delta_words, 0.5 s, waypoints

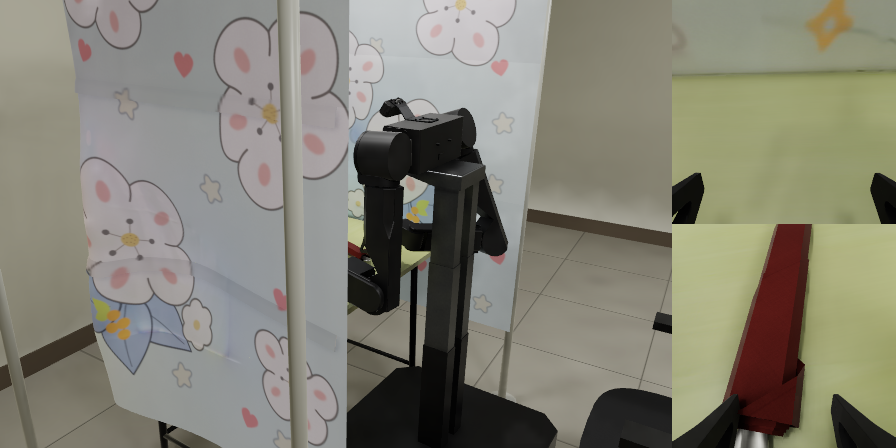R 110 751 1832, -54 60 59, 75 2 67, 55. L -255 711 1702, -75 36 56, 60 1 80, 99. Camera 795, 0 34 94, 100 0 0

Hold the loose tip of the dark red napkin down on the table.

R right 21 up 2 away 15 tipright 1 open 1 L right 1 down 2
